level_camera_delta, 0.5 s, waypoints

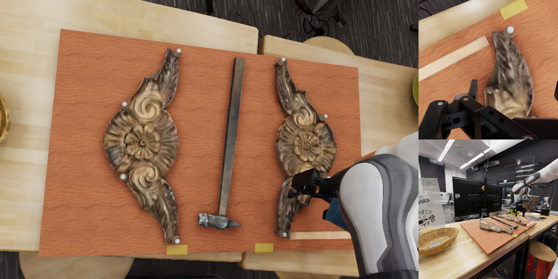R 369 622 -49, -17 94 -29, -87 0 50, 89. Camera 732, 24 96 13, 97 -24 0

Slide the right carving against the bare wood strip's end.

R509538521501499499501
